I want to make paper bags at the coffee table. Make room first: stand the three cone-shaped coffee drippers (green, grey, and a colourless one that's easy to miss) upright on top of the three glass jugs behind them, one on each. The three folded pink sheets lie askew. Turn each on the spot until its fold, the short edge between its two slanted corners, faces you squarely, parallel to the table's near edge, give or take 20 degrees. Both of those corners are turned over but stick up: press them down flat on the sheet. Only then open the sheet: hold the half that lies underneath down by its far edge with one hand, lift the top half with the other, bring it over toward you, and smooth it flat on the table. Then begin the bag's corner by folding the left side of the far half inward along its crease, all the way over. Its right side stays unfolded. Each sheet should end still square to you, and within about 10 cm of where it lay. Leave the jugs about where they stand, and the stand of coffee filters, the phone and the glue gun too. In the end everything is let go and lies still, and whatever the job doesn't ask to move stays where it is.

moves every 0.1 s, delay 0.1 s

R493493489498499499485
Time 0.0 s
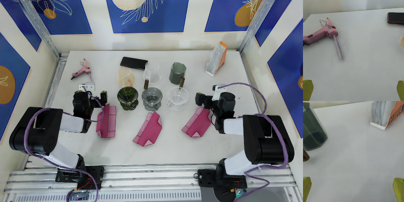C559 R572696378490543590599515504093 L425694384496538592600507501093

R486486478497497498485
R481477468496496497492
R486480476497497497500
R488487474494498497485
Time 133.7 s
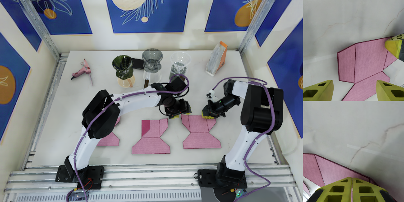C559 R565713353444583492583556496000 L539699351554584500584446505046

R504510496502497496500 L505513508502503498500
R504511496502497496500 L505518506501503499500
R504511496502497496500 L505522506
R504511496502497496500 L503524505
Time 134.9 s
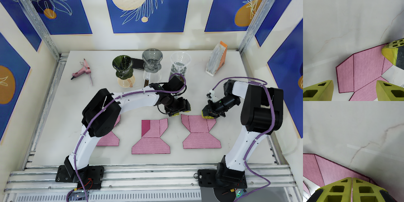C559 R565713353444583492583556496000 L541701354559581501581441501046

R504511496502497496500 L497526500498500503500
R504511496502497496500 L496527499498500504500
R504511496502497496500 L496527499497500504500
R504511496502497496500 L496524499498500504500
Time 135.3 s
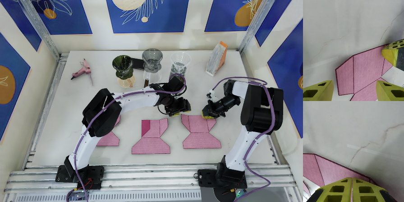C559 R565713353444583492583556496000 L541703354559581501581441501046

R504511496502497496500 L497515499
R504511496502497496500 L499504500
R504511496502497496500 L501498501
R504511496502497496500 L501497502
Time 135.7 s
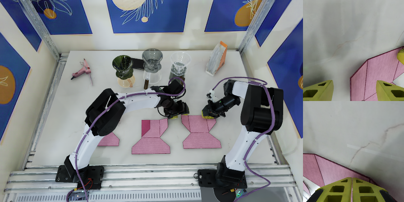C559 R565713353444583492583556496000 L540708354556583499583444502046

R504511496502497496500 L501498501
R504511496502497496500 L500498501
R504511496502497496500 L500498501
R504511496502497496500
R504511496502497496500 L500498501
R504511496502497496500 L500498501
R504511496502497496500 L500498501
R504511496502497496500 L500498501
R504511496502497496500
R504511496502497496500
R504511496502497496500
R504511496502497496500
R504511496502497496500
R504511496502497496500
R504511496502497496500 L505499495
R504511496502497496500 L509499490
R504511496502497496500 L513500483
R504511496502497496500 L515501479
R504511496502497496500 L517499480
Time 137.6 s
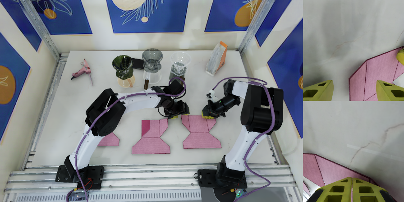C559 R565713353444583492583556496000 L540708353556583500583444501046

R504511496502497496500 L516498484
R504511496502497496500 L516492492
R504511496502497496500 L519487498
R504511496502497496500 L523487499499498499491
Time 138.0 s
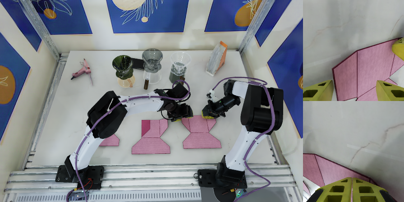C559 R565713353444583492583556496000 L544706350557582501582443500046

R504511496502497496500 L522496495497499502491
R504511496502497496500 L519509491495499504485
R504511496502497496500 L517516490495499505490
R504511496502497496500 L513518489495499505495
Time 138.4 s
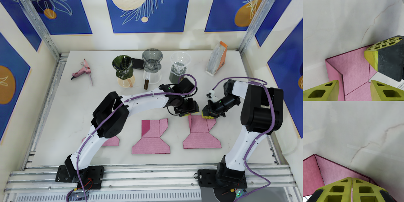C559 R565713353444583492583556496000 L552701353560580503580440499031

R504511496502497496500 L512517489496499505500
R504511496502497496500 L508519490496499504491
R504511496502497496500 L505522490496499504491
R504511496502497496500 L503521490496498504495
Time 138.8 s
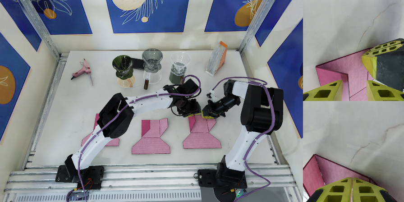C559 R565713353444583492583556496000 L556703353559581502581441499023

R504511496502497496500 L502521490497498503500
R504511496502497496500 L502519490497499503500
R504511496502497496500 L502520490497499502500
R504511496502497496500 L502523489497499502500
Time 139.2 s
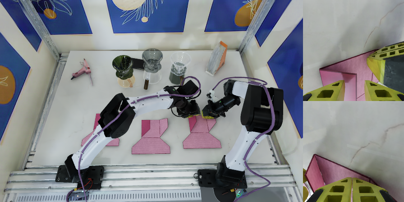C559 R565713353444583492583556496000 L555705353558581501581442500020

R504511496502497496500 L502526489497499502500
R504511496502497496500 L501526489497499502500
R504511496502497496500 L501524489497499502500
R504511496502497496500 L501521489497499502500
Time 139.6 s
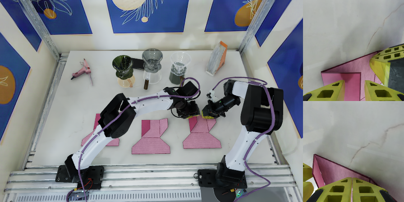C559 R565713353444583492583556496000 L555707353558581501581442500020

R504511496502497496500 L502518489497499502500
R504511497503497496500 L502518489497500503500
R504511496502497496500 L502517489497500503500
R504511496502497496500 L502517489497500503500
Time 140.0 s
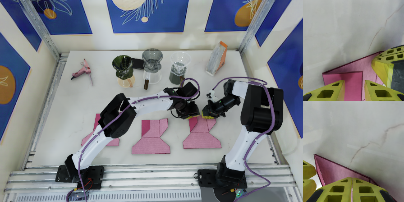C559 R565713353444583492583556496000 L555708353558581501581442501020

R504511496502497496500 L502514490498499502500
R504511496502497496500 L501509493
R504511496502497496500 L500506495
R504511496502497496500 L498506496
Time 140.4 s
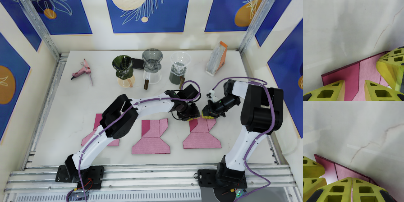C559 R565713353444583492583556496000 L556711351558582501582442502020

R504511496502497496500 L498506496
R504511496502497496500 L498506496
R504511497502497496500 L496491496499501502507
R504511497502497496500 L494476497499501502507
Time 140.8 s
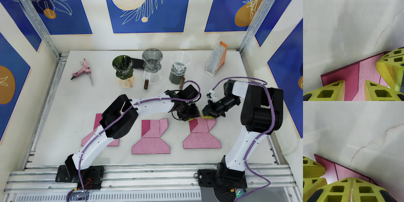C559 R565713353444583492583556496000 L556711351558581501581442502021

R504511496502497496500 L494473497
R503500494502497496500 L487466499500501503500
R501490492502497496500 L482458502501501503500
R502484493502497496514 L470454503502501503516
